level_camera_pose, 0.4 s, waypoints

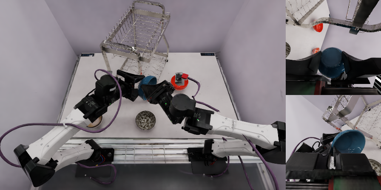R -3 494 337, -49 0 87, 53 79 29, 6. L -26 546 387, 56 35 75, 15 -94 32, 73. Camera 856, -2 86 51, 100 3 0
R499624334451500587553579529006 L493637347556535575515406532073

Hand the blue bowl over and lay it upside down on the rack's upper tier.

R499624334451500587553579530000 L493637346559535573516407532055
